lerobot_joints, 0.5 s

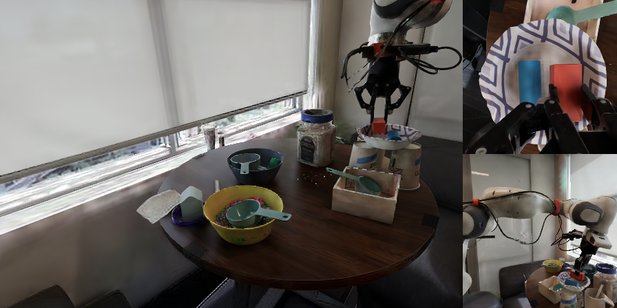R joints -30 15 8 -83 11 84 49, 550 -161 177, -15 31 -94, 93 37 -2, 29. Camera 300 616 401, 68 -62 -38, -69 -72 -7
{"j1.pos": -29.5, "j2.pos": 14.7, "j3.pos": 8.3, "j4.pos": -83.3, "j5.pos": 10.7, "j6.pos": 84.1, "j7.pos": 48.5, "grip.pos": 32}

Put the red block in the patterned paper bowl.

{"j1.pos": -29.7, "j2.pos": 12.2, "j3.pos": 8.4, "j4.pos": -88.2, "j5.pos": 11.5, "j6.pos": 87.3, "j7.pos": 46.7, "grip.pos": 21}
